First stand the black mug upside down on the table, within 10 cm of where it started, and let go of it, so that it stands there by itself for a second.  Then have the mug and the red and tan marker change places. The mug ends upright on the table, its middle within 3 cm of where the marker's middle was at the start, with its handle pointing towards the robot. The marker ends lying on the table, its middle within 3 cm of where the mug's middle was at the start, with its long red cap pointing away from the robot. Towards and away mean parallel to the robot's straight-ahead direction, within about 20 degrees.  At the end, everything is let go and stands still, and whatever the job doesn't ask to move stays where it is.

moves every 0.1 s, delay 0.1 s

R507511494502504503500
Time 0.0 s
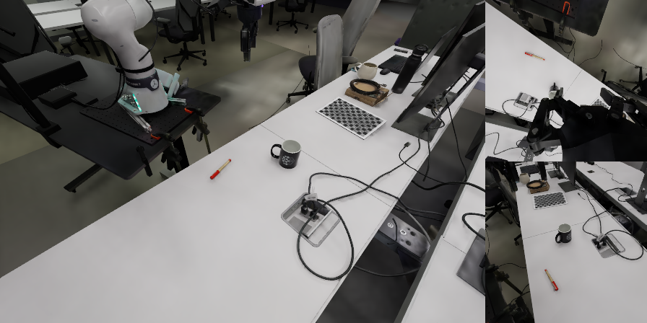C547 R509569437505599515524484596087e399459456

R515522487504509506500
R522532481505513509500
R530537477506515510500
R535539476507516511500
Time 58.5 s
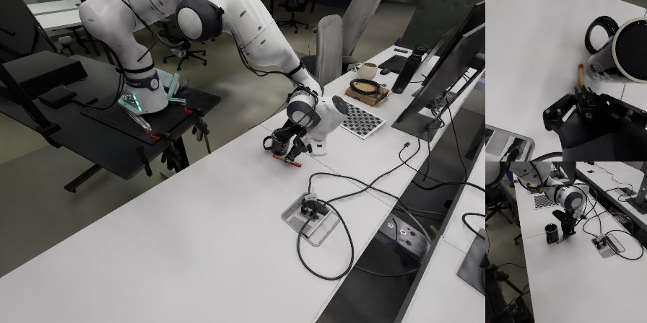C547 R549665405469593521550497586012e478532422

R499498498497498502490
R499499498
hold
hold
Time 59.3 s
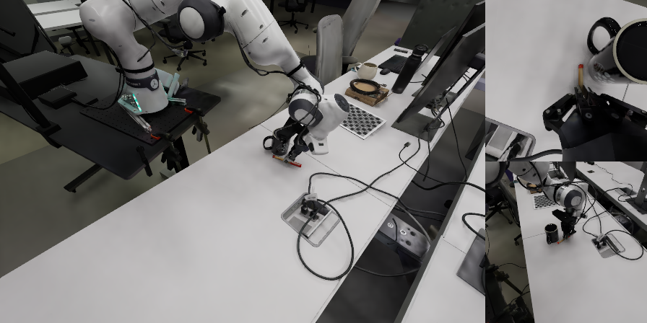C547 R549665404467593518548500588012e478533424

hold
R501500501500500500524
R501499502500500500524
R501499502500500500524
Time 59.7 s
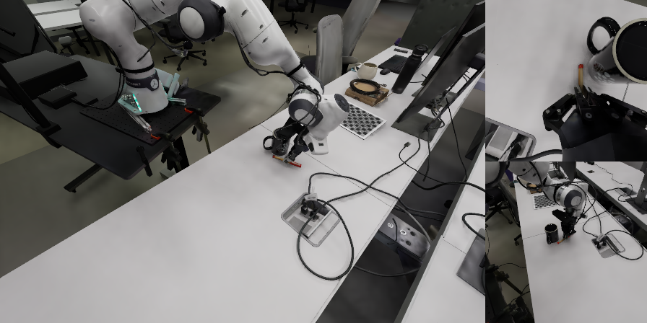C547 R549665404467593518548500588017e478533424

R501499502500500500514
R503479500
R506459499
R507441499
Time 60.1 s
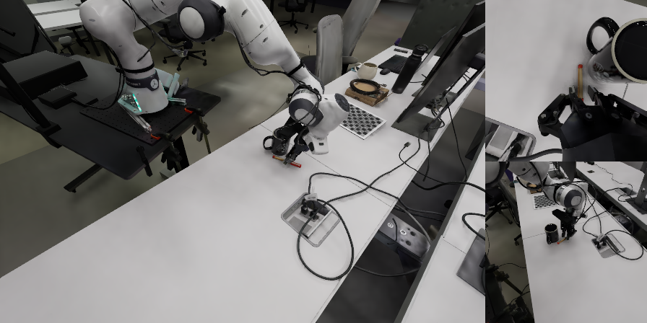C547 R550663404467593518548500588036e478531424

R506429500
R501432509503503504540
R495439518506506508540
R490457529509509512540
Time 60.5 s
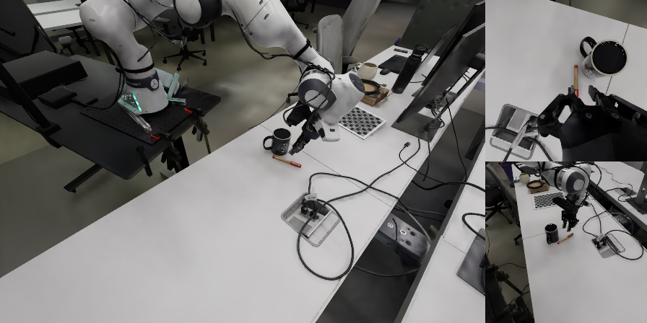C547 R552643404464591519550502587049e477524424

R493472534511510512537
R496484533511510510528
R501494523508508506518
R503500520507507505508
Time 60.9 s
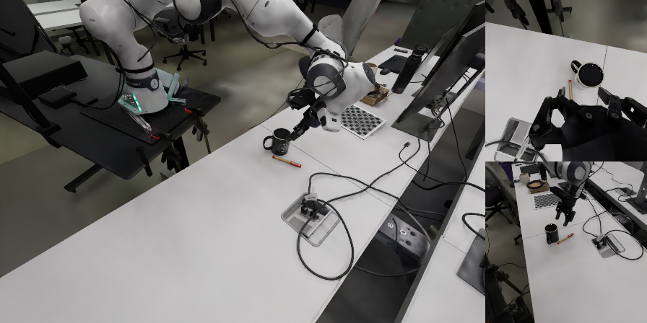C547 R549635411455585528556502582087e477524425

R504503519507506504500
R504502520507506504500
R505502519507506503500
R506501517506506503500
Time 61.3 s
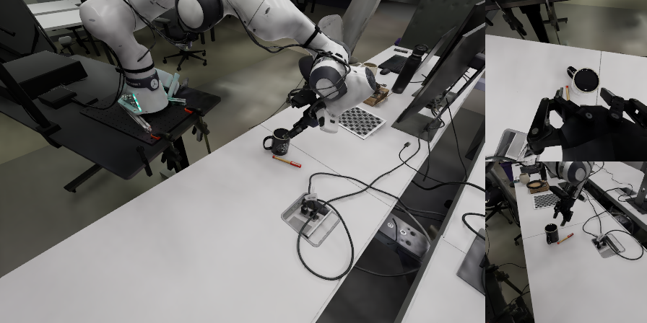C547 R547635415451581533560503580087e478528425

R506501516506505502500
R506501516506505502500
R506501516506505502500
R506500513505504501500
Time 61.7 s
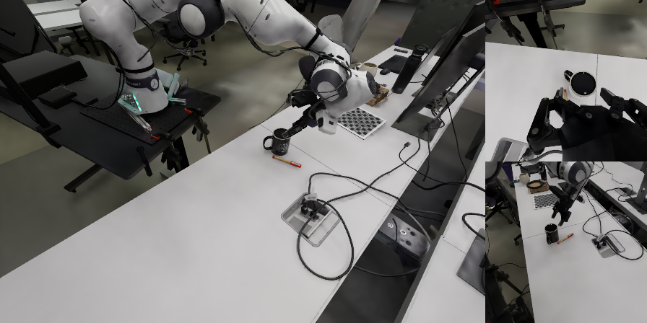C547 R547635418450578537562503578087e478531425

R507500510504503499500
R507500508504503499500
R507499507504502499500
R506499507504502498500
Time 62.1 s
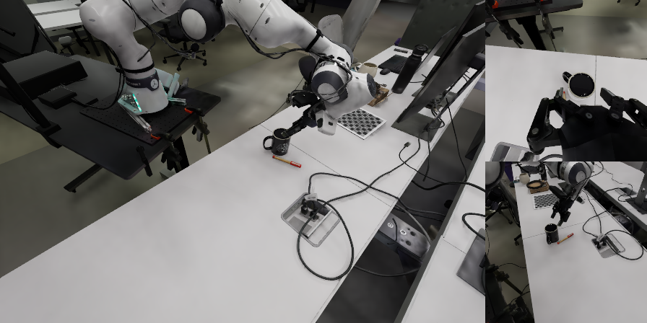C547 R547635419449577538563503577087e479533425

R506500507503502498500
R505500506503502498500
R504501503
R503501501
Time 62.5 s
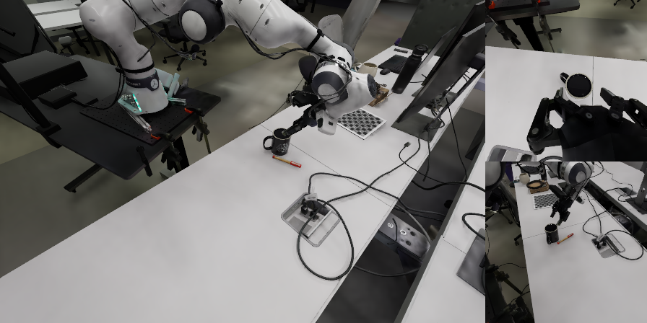C547 R548635421450576541564501576087e479534425

R502501499
R501501499
R501501499
hold
